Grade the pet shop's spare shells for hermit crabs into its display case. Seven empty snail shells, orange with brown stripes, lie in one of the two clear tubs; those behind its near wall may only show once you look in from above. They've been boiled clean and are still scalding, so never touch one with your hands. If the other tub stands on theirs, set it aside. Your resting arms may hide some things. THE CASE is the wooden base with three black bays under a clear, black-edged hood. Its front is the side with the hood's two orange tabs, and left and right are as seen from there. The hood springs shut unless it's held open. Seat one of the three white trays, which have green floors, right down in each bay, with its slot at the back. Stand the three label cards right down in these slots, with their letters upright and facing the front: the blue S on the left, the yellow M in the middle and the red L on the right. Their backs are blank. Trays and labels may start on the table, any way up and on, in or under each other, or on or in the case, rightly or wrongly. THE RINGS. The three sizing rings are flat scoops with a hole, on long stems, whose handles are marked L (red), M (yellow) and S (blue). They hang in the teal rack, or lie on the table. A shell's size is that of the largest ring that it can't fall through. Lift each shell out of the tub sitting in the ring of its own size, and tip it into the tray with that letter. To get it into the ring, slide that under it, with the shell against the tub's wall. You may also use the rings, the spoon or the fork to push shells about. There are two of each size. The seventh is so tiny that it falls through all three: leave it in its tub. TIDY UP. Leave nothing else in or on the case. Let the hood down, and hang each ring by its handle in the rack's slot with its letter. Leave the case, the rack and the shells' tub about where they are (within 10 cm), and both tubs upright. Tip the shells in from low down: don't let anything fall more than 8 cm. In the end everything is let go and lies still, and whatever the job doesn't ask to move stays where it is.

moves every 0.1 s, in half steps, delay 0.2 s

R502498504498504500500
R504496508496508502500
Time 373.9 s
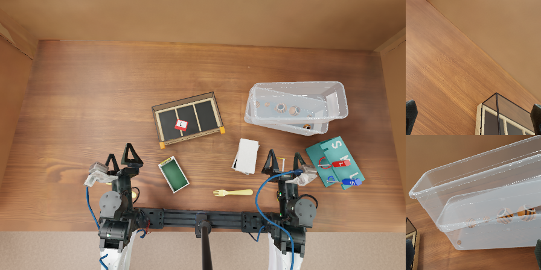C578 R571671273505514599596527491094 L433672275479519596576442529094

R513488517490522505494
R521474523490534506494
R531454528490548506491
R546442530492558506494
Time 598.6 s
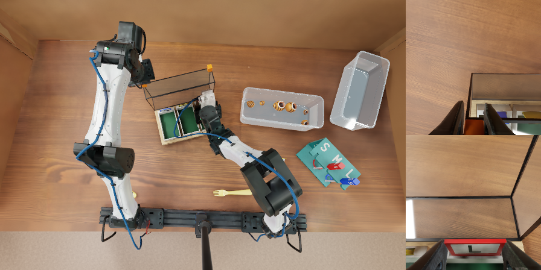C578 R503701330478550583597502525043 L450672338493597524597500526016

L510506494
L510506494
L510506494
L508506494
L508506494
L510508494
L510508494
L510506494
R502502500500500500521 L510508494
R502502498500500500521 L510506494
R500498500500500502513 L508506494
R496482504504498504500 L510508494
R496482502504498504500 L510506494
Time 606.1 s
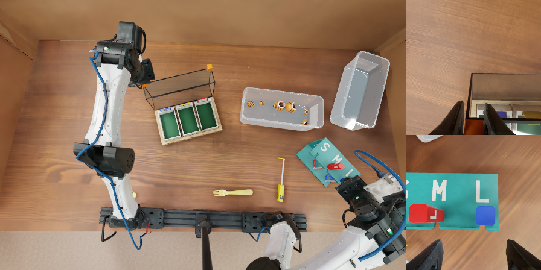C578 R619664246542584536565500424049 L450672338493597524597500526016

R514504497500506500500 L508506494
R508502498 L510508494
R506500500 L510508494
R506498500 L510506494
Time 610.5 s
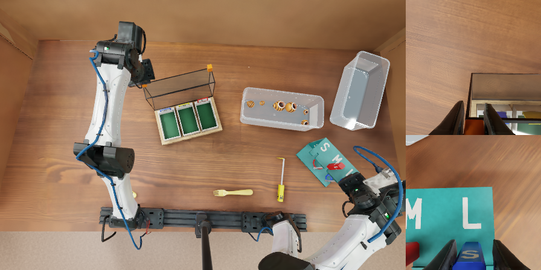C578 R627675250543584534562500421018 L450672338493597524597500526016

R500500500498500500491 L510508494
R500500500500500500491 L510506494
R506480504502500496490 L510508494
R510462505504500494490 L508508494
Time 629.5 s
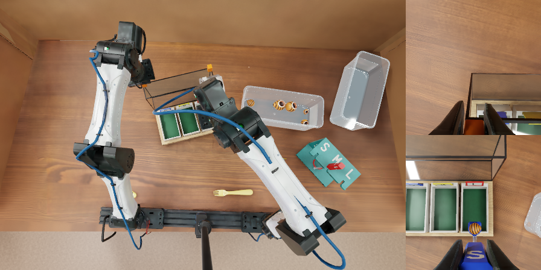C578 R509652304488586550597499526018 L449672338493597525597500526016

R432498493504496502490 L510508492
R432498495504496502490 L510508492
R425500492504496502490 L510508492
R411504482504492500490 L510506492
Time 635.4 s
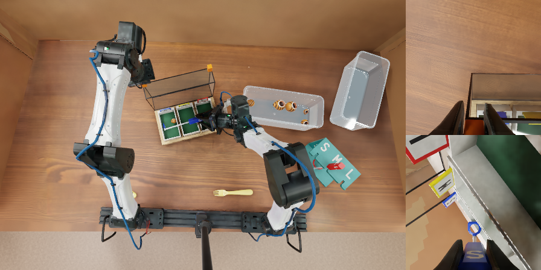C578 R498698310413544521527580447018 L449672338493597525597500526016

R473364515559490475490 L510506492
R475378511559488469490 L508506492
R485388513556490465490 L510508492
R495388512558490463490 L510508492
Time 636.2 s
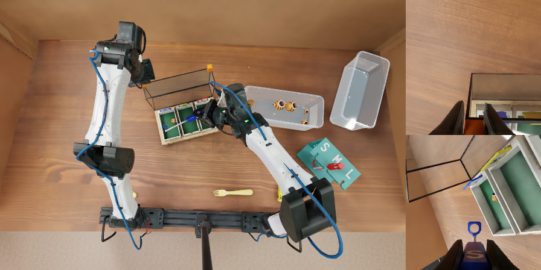C578 R498676307426562525556578471018 L449672338493597525597500526016

R584410530535504474490 L510506492
R586414528531504474490 L510508492
R583412524529504475490 L510506492
R585410522529504475490 L510508492
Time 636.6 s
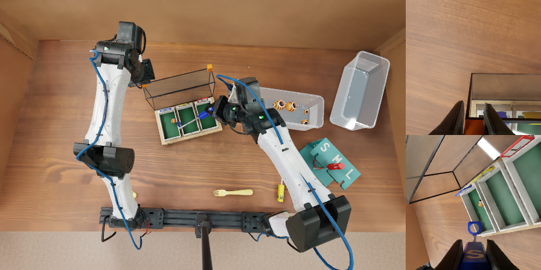C578 R509669308437571530567570476018 L449672338493597525597500526016

R561418521529502483490 L510506492
R563422521529502481490 L508506492
R571424514523502479490 L510506492
R585420516523504475490 L510508492
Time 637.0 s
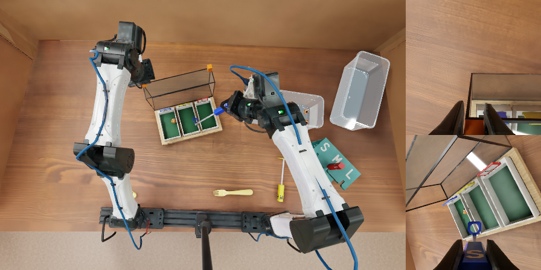C578 R521664310446577534574563475018 L449672338493597525597500526016

R565424519525502481490 L510508492
R565430517525502479490 L510508492
R573434510521502477490 L508508492
R589430512521504473490 L510508492
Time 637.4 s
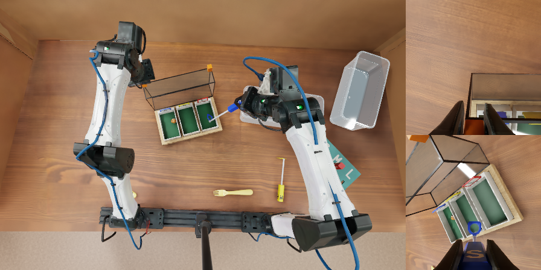C578 R533658311454581536579556474018 L449672338493597525597500526016

R569436515521502477490 L510508492
R569444515521502475490 L510506492
R575452510517502473490 L510506492
R593454511516504469490 L510506492
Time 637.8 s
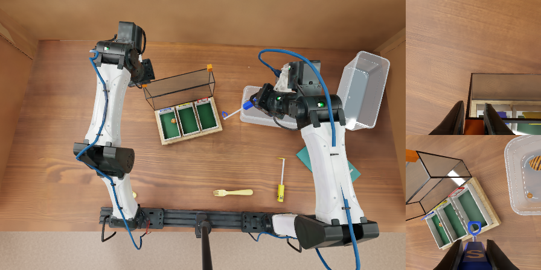C578 R544653312463584540583550473018 L449672338493597525597500526016

R571460512515502475490 L510508492
R571470512513502473490 L510508492
R577476512511502471490 L510508492
R595476513510504469490 L510508492
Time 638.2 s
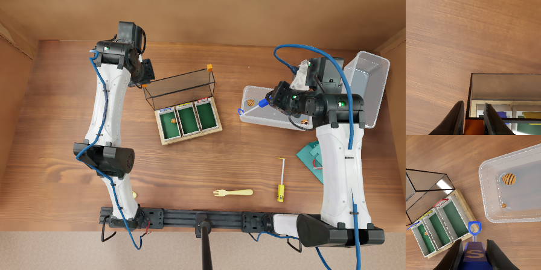C578 R555650312472586543586543472018 L449672338493597525597500526016

R575476510511502473490 L510506492
R575476508509502472490 L510508492
R581478508509504472490 L510506492
R597476511508506468490 L508508492
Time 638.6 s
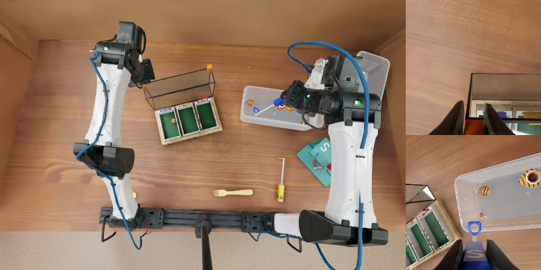C578 R567650313481588545589534469018 L449672338493597525597500526016

R577478508509504472490 L510506492
R575478508509502472490 L510506492
R581476508508502470490 L510508492
R599476511508506468490 L510506492
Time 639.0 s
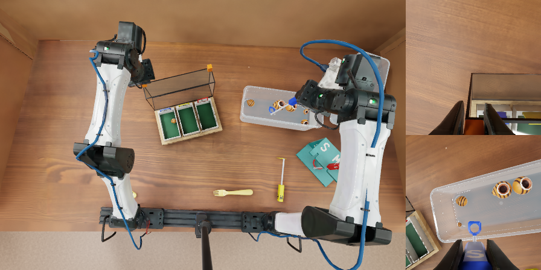C578 R579650313493589546591525466018 L449672338493597525597500526016

R579474512509504472490 L510506492
R579474512508504470490 L510508492
R585472512508504468490 L510506492
R601472513508506466490 L510508492
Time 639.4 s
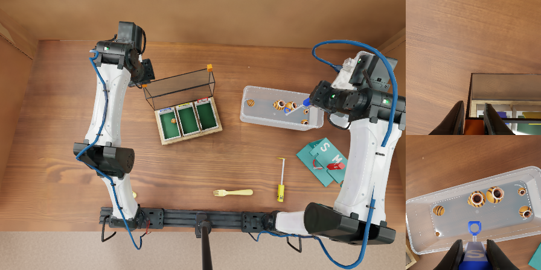C578 R590651313502589545591517463018 L449672338493597525597500526016

R579472510507504472490 L510508492
R567496509507502474490 L508506492
R559514509507502474490 L510506492
R544520500503502480490 L510508492
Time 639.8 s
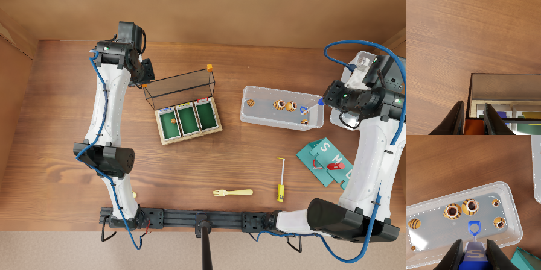C578 R602651315513587547592508461018 L449672338493597525597500526016

R527528489497502486490 L510506492
R516520495501500488490 L510508492
R512522495501500490490 L510508492
R512514493501500490490 L510508492
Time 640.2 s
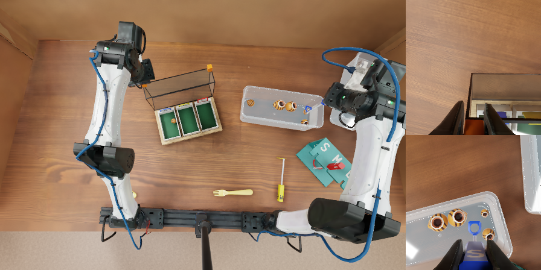C578 R607660316517587547592503460018 L449672338493597525597500526016

R512500495503500490490 L510508492
R512494495503500490490 L510508492
R512490497503502490490 L510508492
R512492497503502490490 L510508492
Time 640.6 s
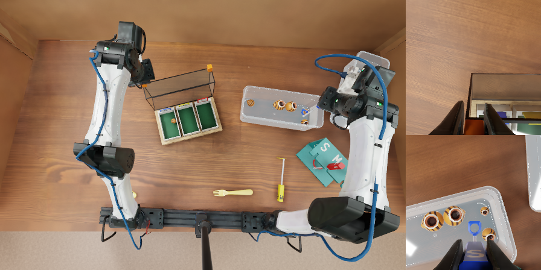C578 R607665316517588545592503460018 L449672338493597525597500526016

R512492499504502492490 L510508492
R512496499502500492490 L510506492
R512496499502500492490 L510508492
R512498499502500492490 L510506492
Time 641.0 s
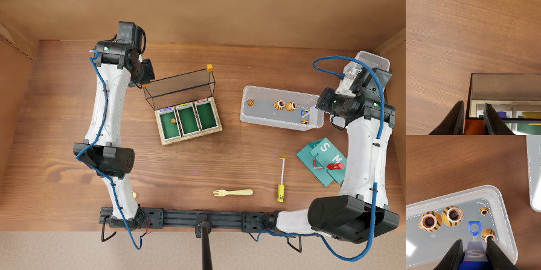C578 R607667316517588545592503460018 L449672338493597525597500526016

R510496499502500492490 L510506492
R510492499502500492490 L510506492
R510490499502500492490 L510506492
R510488501502500492490 L510506492
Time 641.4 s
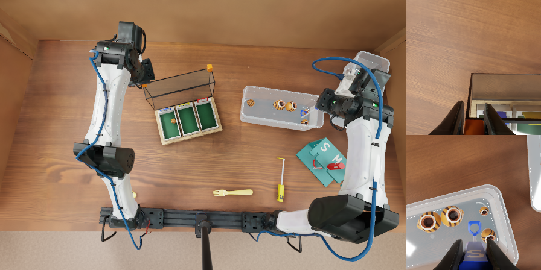C578 R608668316517588545592502460018 L449672338493597525597500526016

R512488501502500492490 L510508492
R510490499502502492490 L510506494
R508490500502502494490 L510508492
R504492500 L510506494
R502492500 L510506492
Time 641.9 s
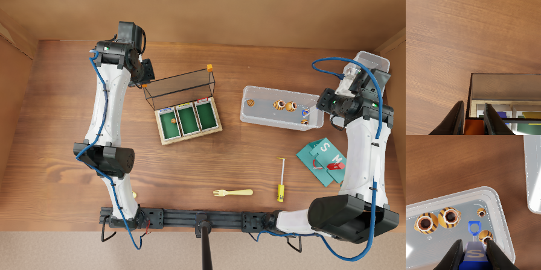C578 R609668316519587545592500460018 L449672338493597525597500526016

R500492500 L510506494
R498492500 L510508492
R498492500 L510506494
R498492500 L510508492
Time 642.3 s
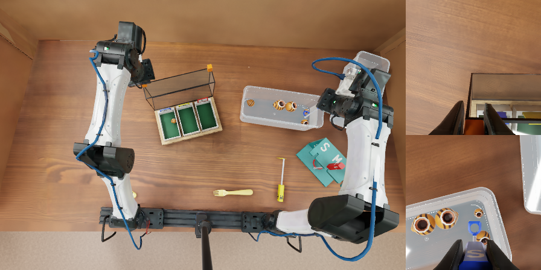C578 R609668316520587544592499460018 L449672338493597525597500526016

R498492500 L510506492
R498492500 L510506492
R498492500 L510506492
R498492500 L510506492
R498492500 L510508492
R500494500 L510506494
R500496500 L510506492
L510506492
L510506492
L510506492
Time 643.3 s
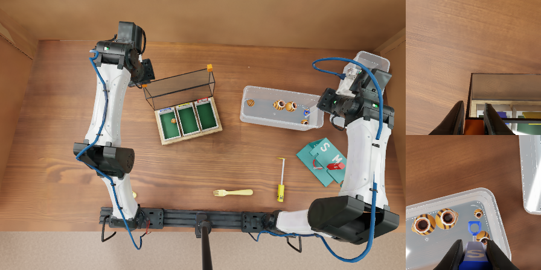C578 R609667316521587545592499460018 L449672338493597525597500526016

R500502502 L510506492
R500508504 L510506492
R500520506498498502490 L510508492
R503532510494498504490 L508508492
R503546512492498506490 L510506492
R503556516490498506490 L510506492
R503560516490500506490 L510508492
R505556516490500506490 L510506492
R503550514492500504490 L510506492
R503550514492500504490 L510506492
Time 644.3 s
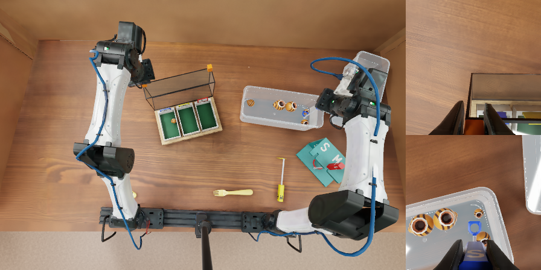C578 R610671317520588543592499460018 L449672338493597525597500526016

R503548514492500504490 L510508492
R503546510492500506490 L510506492
R501546510492500506490 L510508492
R501544512494498504490 L510506492
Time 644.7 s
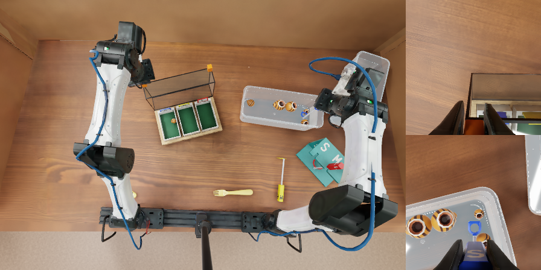C578 R610674318519589541592499460018 L449672338493597525597500526016

R503542512494500504490 L510506492
R500540508494500504490 L510506492
R500538506494500504490 L510508492
R500536506494498504490 L510508492
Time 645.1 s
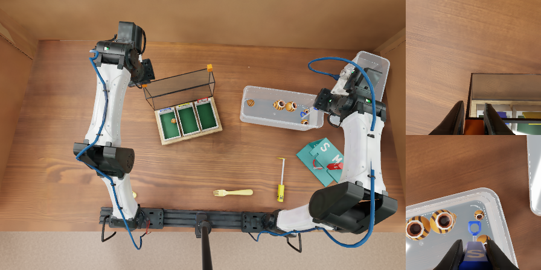C578 R610675319519589541592499460018 L449672338493597525597500526016

R498538506494498504490 L510508492
R498538506492500504490 L510508492
R498532502494500504490 L510506492
R498522500 L510508492
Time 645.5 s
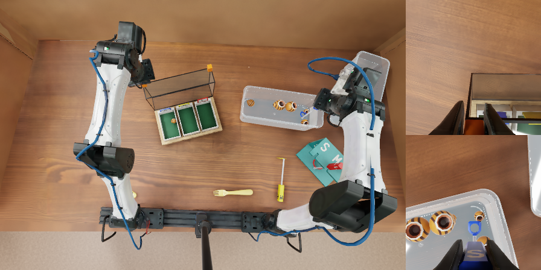C578 R610677319519589541592499460018 L449672338493597525597500526016

R498506500 L510506492
R498504498 L510508492
R500504498 L510506492
R500504498 L510508492
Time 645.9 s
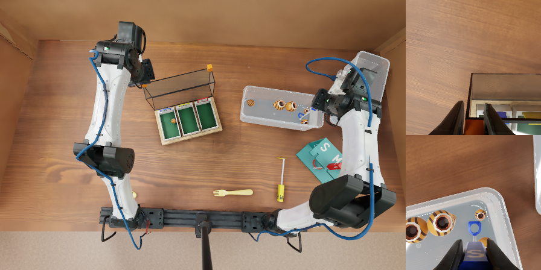C578 R610679320518590539592499460018 L449672338493597525597500526016

R500504498 L510508492
R500504498 L510508492
R500504498 L510506492
L510508492
L510506492
L510506492
R506498500500502496490 L510506492
R514496503500504494490 L510508492
R519494511504504492490 L510506492
R523490521507504490490 L510506492
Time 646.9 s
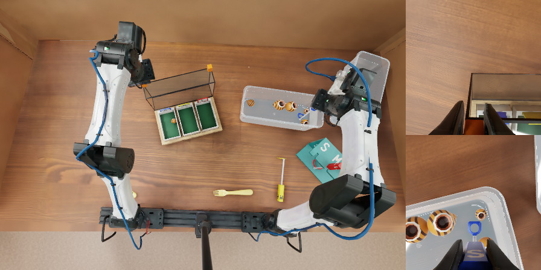C578 R610680320517590539592499460018 L449672338493597525597500526016

R521486525511504489490 L510506492
R519482527514502491490 L510506492
R515482523512502493490 L510506492
R511486517510502494490 L510506492
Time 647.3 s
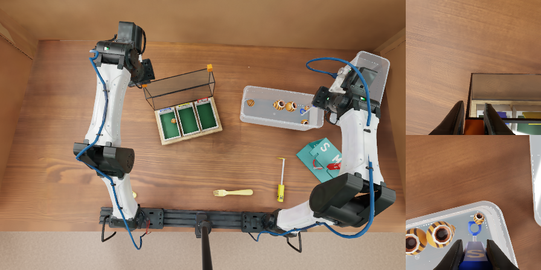C578 R612678324521587545592499460018 L449672338493597525597500526016

R508490510506502496490 L510506492
R506492506 L510506492
R504490500 L510508492
R504484500502502498490 L510508492
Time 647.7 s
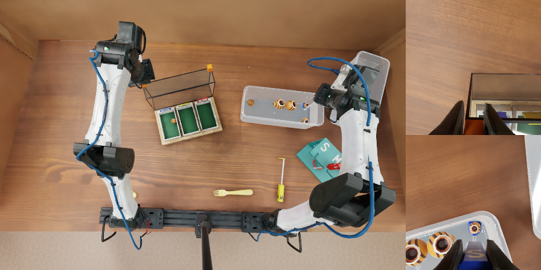C578 R613677326522585549592499460018 L449672338493597525597500526016

R504472496504502496490 L510506492
R504458492506502496490 L510506492
R501442476504500498490 L510508492
R500426462502500500490 L510506492
R500414462504500500490 L510506492
R503406472508500498490 L510508492
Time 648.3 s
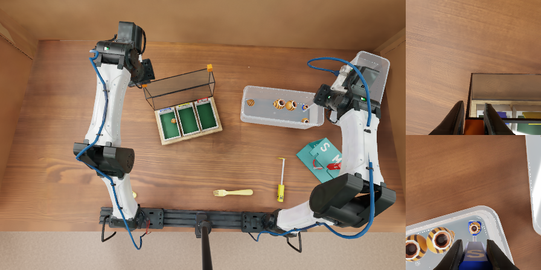C578 R613677324521586546591499459018 L449672338493597525597500526016

R501414490512498495490 L510508492
R502428500514498495490 L510506492
R502440504514498495490 L510508492
R504444502512500495490 L510506492
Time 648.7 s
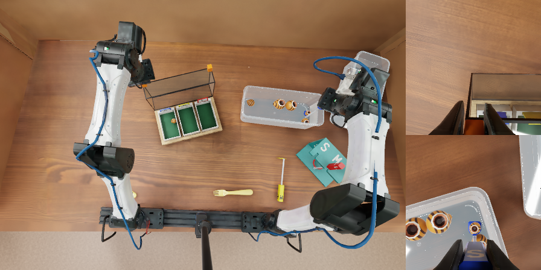C578 R613673318520588543591499459018 L449672338493597525597500526016

R504444502512500493490 L510506492
R504444502512500493490 L510508492
R504450502510500495490 L510506492
R502466502506500496490 L510508492
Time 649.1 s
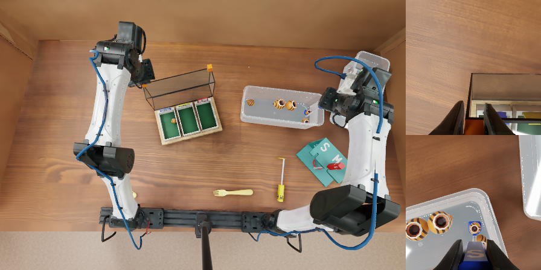C578 R613671319520587544591500459018 L449672338493597525597500526016

R502490500 L510506492
R500504498 L510506492
R500508498 L510508492
R500508500 L510508492
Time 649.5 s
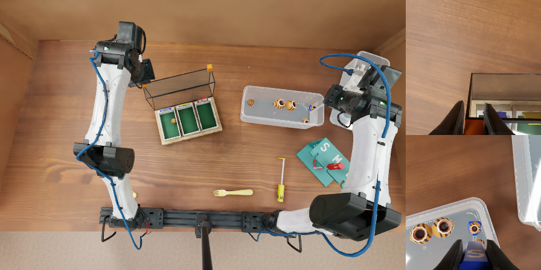C578 R613664319522585548591500459018 L449672338493597525597500526016

R498506500 L510506492
R498506500 L510508492
R498506500 L510508492
R498506500 L510506492
R498506500 L510508492
R498506500 L510506492
R500506500 L510506492
R498492500 L510506492
R496480500 L510508492
R494444504502500500490 L510506492
R492414508506500498490 L510506492
R472410509508496498490 L510506492
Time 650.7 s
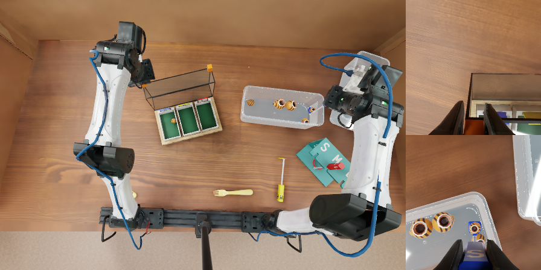C578 R612662317521586546591500459018 L449672338493597525597500526016

R452424506506492498490 L510506492
R430458500502486500490 L510506492
R422474494504484500490 L510506492
R421478486504484500490 L510506492
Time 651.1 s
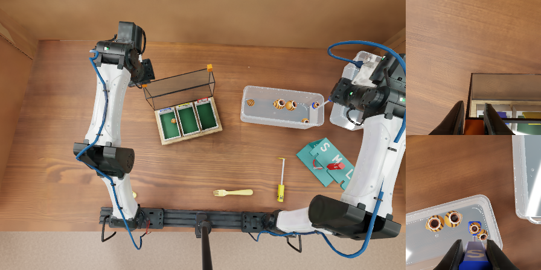C578 R607650317520585548593500463018 L449672338493597525597500526016

R415486476504482500490 L510506492
R411496474502482500490 L510506492
R409506477500480500490 L508506492
R435504485502486500490 L510506492
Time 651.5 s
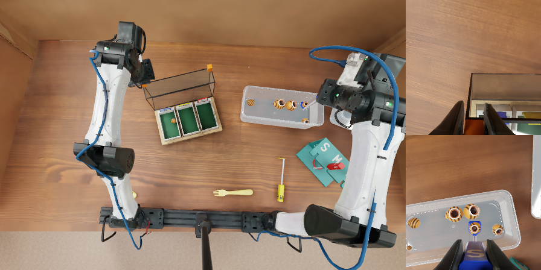C578 R592647315514585551597500475018 L449672338493597525597500526016

R437504485502486500490 L510506492
R431504483502486500490 L510506492
R415504480502482500490 L508506492
R437502485502488500490 L510506492
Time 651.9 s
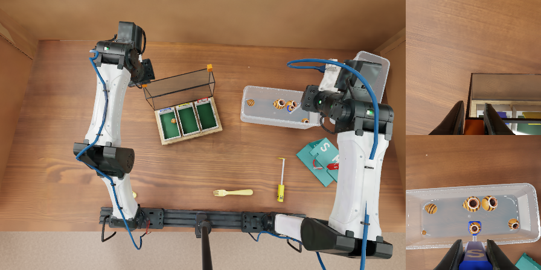C578 R580648312508585552599500485018 L449672338493597525597500526016

R439502483502490500490 L510506492
R433506481502488500490 L510506492
R417508478502484500490 L510506492
R439504483502490502490 L510506492
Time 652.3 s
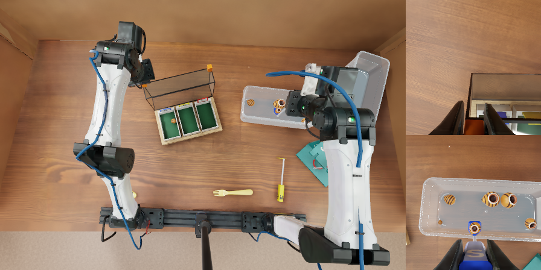C578 R570648310504585553600499494018 L449672338493597525597500526016

R441504483502490500490 L510506492
R435506483502490500490 L510506492
R419508478502484500490 L510506492
R441506483502490502490 L510506492
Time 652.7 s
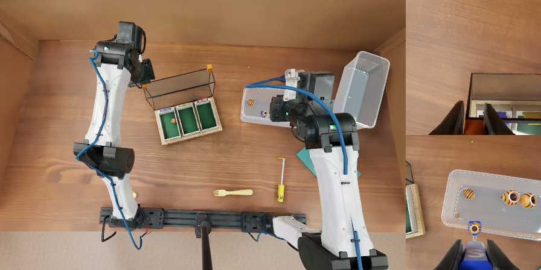C578 R556648307497585553600499506018 L449672338493597525597500526016

R443506483502492500490 L510506492
R435506483502490500490 L510508492
R419508480500486500490 L510506492
R441506485500490500490 L510506492
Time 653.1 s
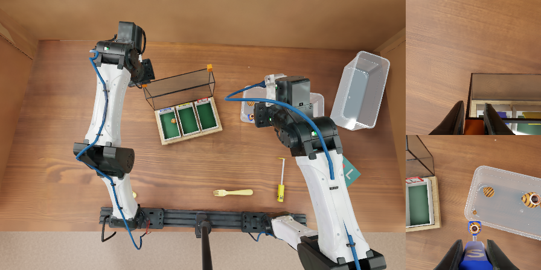C578 R546649304493585553599500514018 L449672338493597525597500526016

R441508485502490500490 L510506492
R435510485502490500490 L510506492
R419512482500486500490 L508508492
R441514487498492500490 L510506492
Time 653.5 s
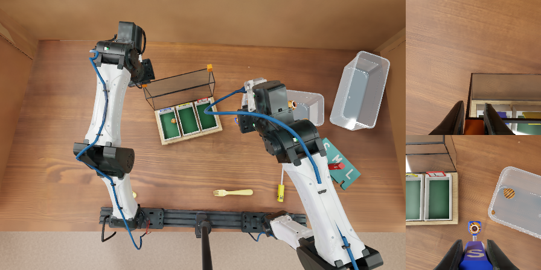C578 R534648301487584552597500524018 L449672338493597525597500526016

R439514491498492500490 L510506492
R431516491500490498490 L508508492
R415514490500484500490 L510506492
R434506497502490500490 L510506492
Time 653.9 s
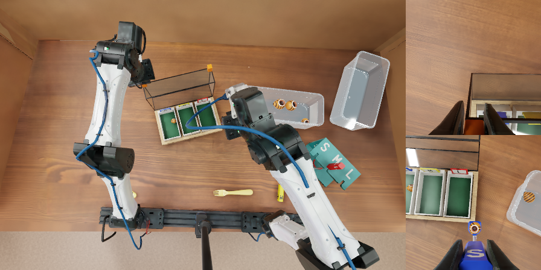C578 R522650297482585550594500535018 L449672338493597525597500526016

R434502499502490502490 L510506492
R426500498504488502490 L508506492
R412500492502486502490 L510506492
R430502496502490502490 L510506492
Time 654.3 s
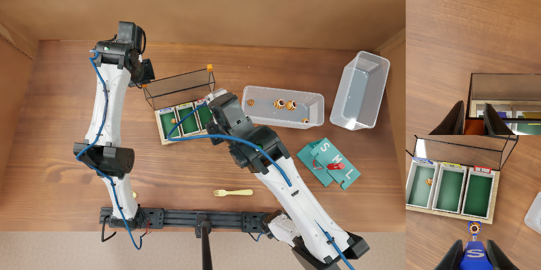C578 R512651294478585548590499543018 L449672338493597525597500526016

R432504495502490502490 L510506492
R426504494502488502490 L510506492
R409502491502484502490 L510506492
R430504496502490502490 L510506492
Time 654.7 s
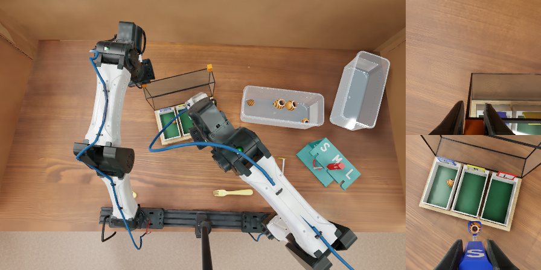C578 R499651291473585545585500552018 L449672338493597525597500526016

R430508498502490504490 L510506492
R422510502500490506490 L510506492
R426510502500492506490 L510506492
R434522509497496512490 L510506492
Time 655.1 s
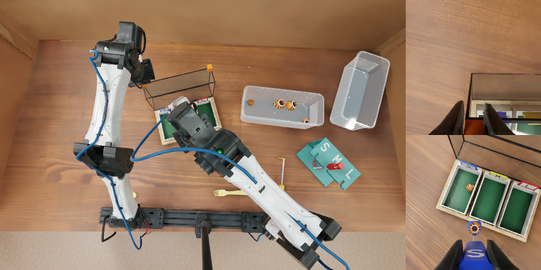C578 R489652290469585543581500558018 L449672338493597525597500526016

R443526517495500518490 L510506492
R455534528491506526490 L510506492
R474550531485512527490 L510508492
R495566526477518527490 L510506492
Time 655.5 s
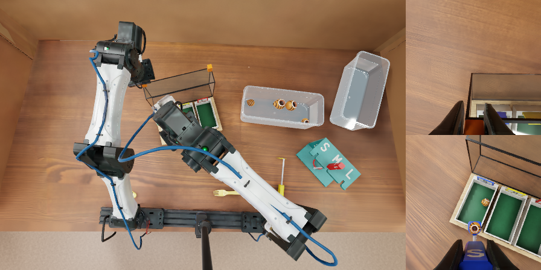C578 R478653293460580544579506561018 L449672338493597525597500526016

R509570524473520529490 L508506492
R517562515472522533490 L510506492
R522548505472522537490 L510506492
R528532497472524541490 L510506492
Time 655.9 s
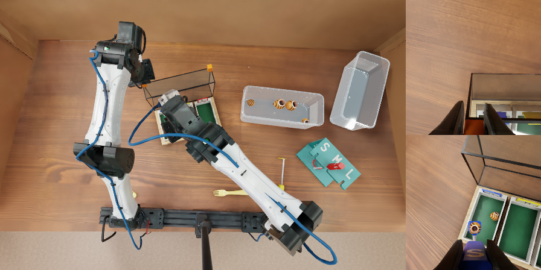C578 R478661298453577543582520554018 L449672338493597525597500526016

R530520492472524543490 L510508492
R530520492470524544490 L510506492
R530526492468524544490 L510508492
R532532492466522542490 L510508492
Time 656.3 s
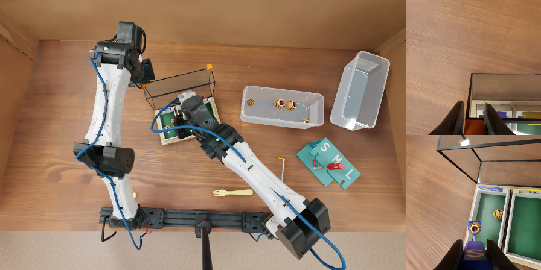C578 R482668301444572541582541540018 L449672338493597525597500526016

R534534492464522542490 L510506492
R532534492464520542490 L510506492
R530536490464518544490 L510508492
R530540490462514544490 L510506492
